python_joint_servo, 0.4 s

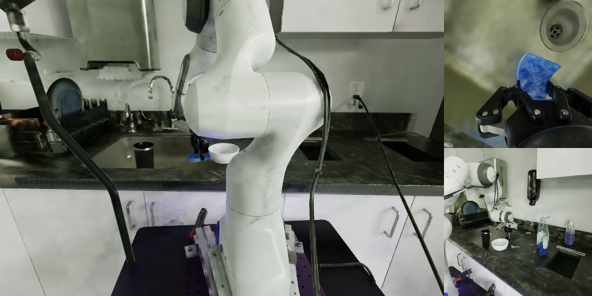R joints 7 41 6 -106 -3 146 71, 616 136 -71, -2 3 -100, 86 51 -1, 55. Camera -390 86 359, 93 -6 -36, -6 -100 0
arm.servo_j([0.115, 0.711, 0.098, -1.851, -0.052, 2.542, 1.247])
arm.gripper.move(0.055)

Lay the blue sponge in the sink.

arm.servo_j([0.158, 0.785, 0.060, -1.837, -0.088, 2.619, 1.291])
arm.gripper.move(0.015)
